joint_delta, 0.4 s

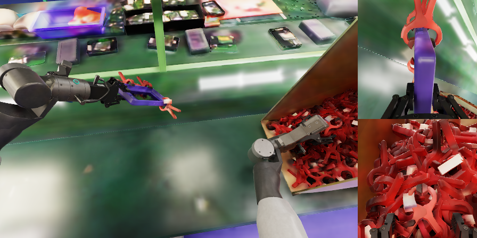R joints 9 42 -9 -58 46 -21 -61, 382 -758 146, 22 -98 0, -98 -22 0, 72. L joints -50 6 42 -84 -131 4 71, 541 -100 239, 43 -55 -71, 44 -56 70, 22. Camera 155 -225 688, 51 -7 -86, -13 -99 0

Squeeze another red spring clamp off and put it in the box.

R404525514330500544419501 L500500500500500500500478
